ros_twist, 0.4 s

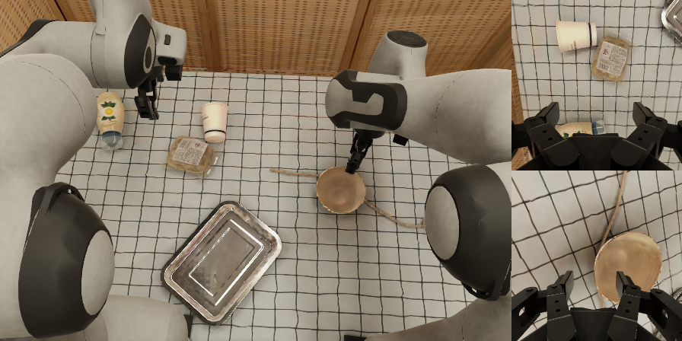R 437 -156 89, -28 7 -96, -92 26 29, 50. L 469 285 220, 0 0 -100, -100 -8 0, 85. Camera -5 20 1025, 38 4 -92, 12 -99 0

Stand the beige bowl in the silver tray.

right_twist: {linear: {x: 0.000, y: 0.001, z: -0.003}, angular: {x: 0.00, y: 0.00, z: 0.00}}
right_gripper: {position: 0.050}
left_twist: {linear: {x: 0.002, y: 0.001, z: -0.002}, angular: {x: 0.00, y: 0.00, z: 0.00}}
left_gripper: {position: 0.085}
